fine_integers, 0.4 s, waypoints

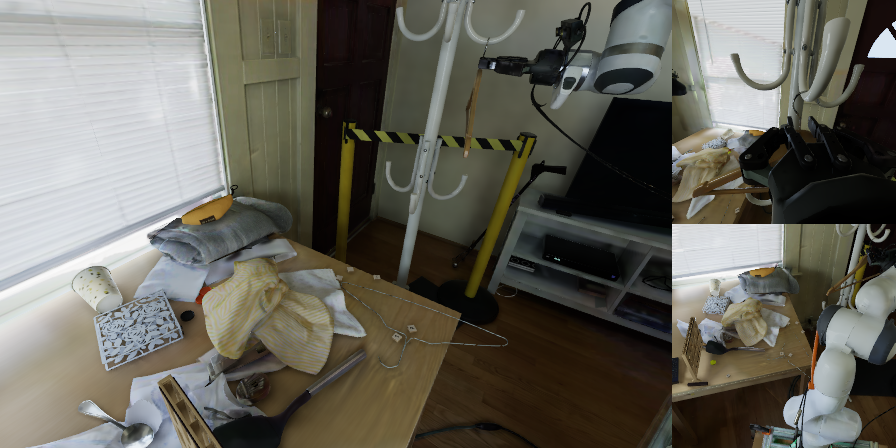R 727 -123 581, 79 61 0, 61 -79 6, 34. Camera 146 672 642, 72 -47 -52, -52 -85 5
72717,-12301,58142,-18428,-6925,-18873,3354

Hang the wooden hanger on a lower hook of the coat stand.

72624,-12296,58187,-18436,-6938,-18887,39
